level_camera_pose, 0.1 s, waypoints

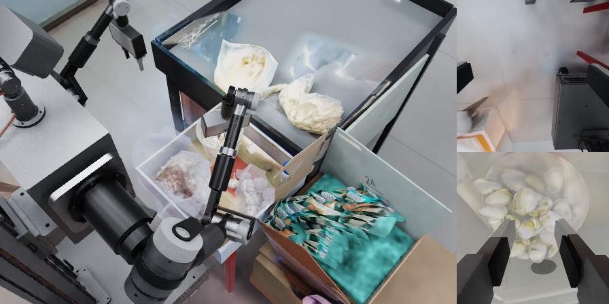R -15 1172 808, -8 98 21, -94 0 -33, 28. L -352 1133 1119, 3 100 -1, 69 -3 -73, 82. Camera 1284, 0 85 53, 100 0 0
R496793452492598521406500467028 L412783530503600499569497427082

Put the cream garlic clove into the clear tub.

R496787452492597522406500467028
